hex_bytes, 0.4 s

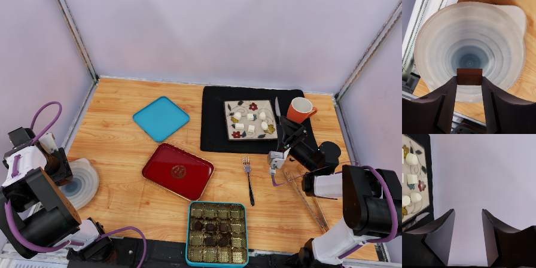R 288 667 499, -65 0 76, 0 -100 0, 43. L -437 781 341, -16 94 31, 88 0 47, 36. Camera 847, 2 83 56, 100 -3 0

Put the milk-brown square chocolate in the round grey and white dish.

8008008008008008007B07957F89358028017FFB35
